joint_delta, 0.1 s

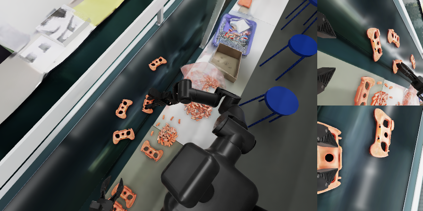R joints -5 -47 11 -122 -56 62 -8, 476 -215 25, 56 31 -77, 48 -88 0, 43. L joints 63 51 39 -129 31 9 -47, 279 266 79, 41 -70 -59, -86 -51 0, 59. Camera 164 23 1018, 22 -26 -94, -75 -66 0

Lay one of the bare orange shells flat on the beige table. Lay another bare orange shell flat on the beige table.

R484502471478460541478485 L462507460440512583577501
